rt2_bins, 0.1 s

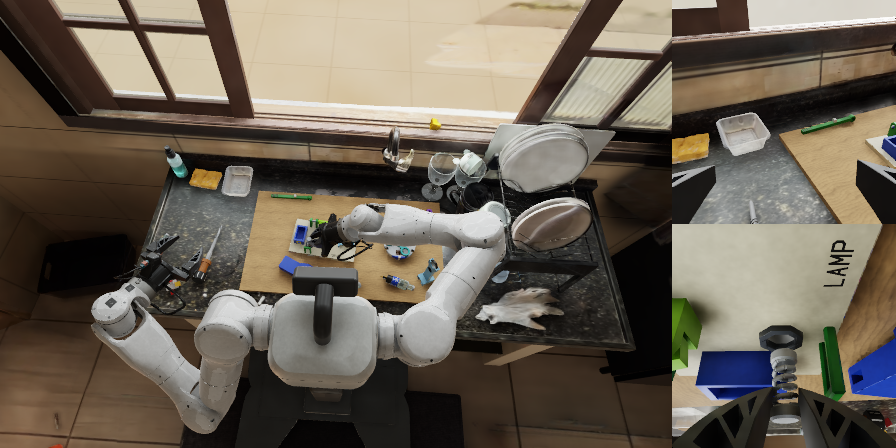R 363 78 75, 8 70 -71, -99 13 2, 15. L 256 412 215, 88 -38 -28, -39 -92 -1, 90. Camera -178 -25 1209, 47 2 -88, 6 -100 1

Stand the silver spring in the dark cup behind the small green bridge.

0 128 128 128 128 128 128 255 128 128 128 128 128 128 0
